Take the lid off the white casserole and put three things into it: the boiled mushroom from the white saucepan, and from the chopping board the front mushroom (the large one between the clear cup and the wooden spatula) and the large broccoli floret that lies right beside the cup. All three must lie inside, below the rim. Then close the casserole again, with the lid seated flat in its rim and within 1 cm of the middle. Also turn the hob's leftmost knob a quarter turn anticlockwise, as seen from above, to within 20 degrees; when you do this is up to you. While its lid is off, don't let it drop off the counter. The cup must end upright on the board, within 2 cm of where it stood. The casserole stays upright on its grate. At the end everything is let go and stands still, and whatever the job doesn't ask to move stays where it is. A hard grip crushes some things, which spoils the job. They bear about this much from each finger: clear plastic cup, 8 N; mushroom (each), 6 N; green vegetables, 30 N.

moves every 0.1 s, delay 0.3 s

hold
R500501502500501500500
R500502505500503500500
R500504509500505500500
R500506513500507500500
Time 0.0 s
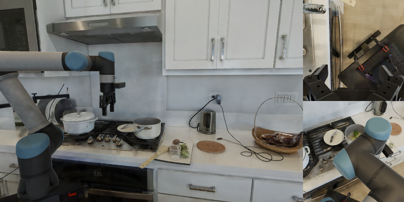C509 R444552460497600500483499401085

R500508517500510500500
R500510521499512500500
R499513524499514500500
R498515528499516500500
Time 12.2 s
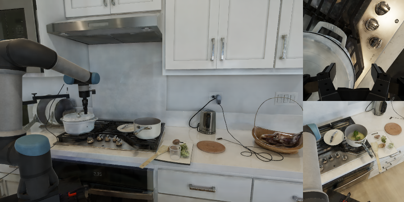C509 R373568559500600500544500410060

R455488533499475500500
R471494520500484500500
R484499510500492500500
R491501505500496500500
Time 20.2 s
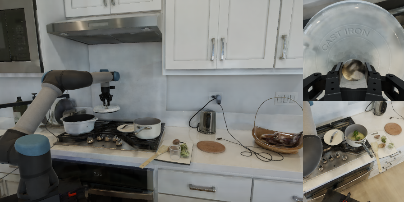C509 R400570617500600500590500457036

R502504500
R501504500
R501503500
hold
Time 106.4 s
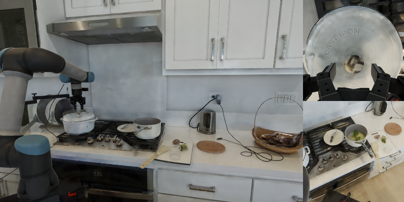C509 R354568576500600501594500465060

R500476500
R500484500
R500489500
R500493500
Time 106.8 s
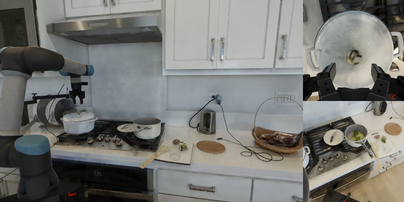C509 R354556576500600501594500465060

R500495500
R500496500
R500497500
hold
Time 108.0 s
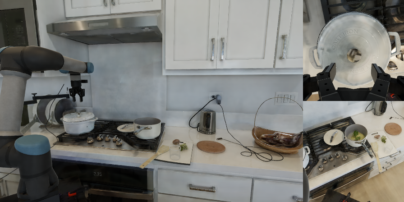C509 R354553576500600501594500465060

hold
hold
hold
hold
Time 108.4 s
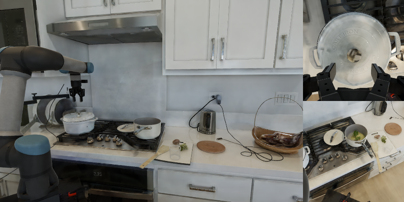C509 R354553576500600501594500465060

hold
hold
hold
hold
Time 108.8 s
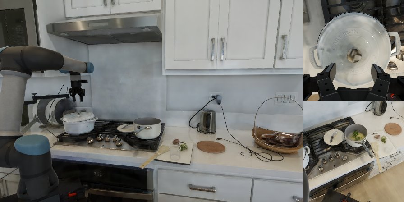C509 R354553576500600501594500465060

done
